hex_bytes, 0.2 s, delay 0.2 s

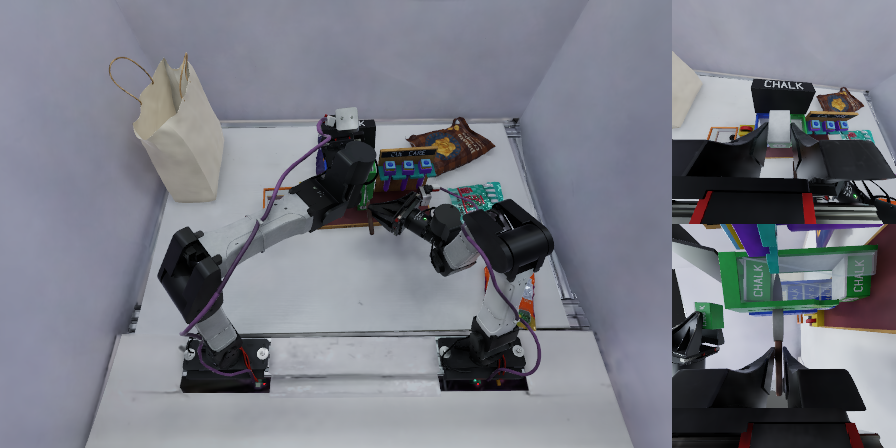R 93 812 507, -78 3 63, 0 100 -4, 12. L 21 657 565, -1 22 97, 99 -14 4, 31. Camera 954, 0 87 49, 100 0 0

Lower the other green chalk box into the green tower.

800800800800800800FFF7348CF89C81582C876C61
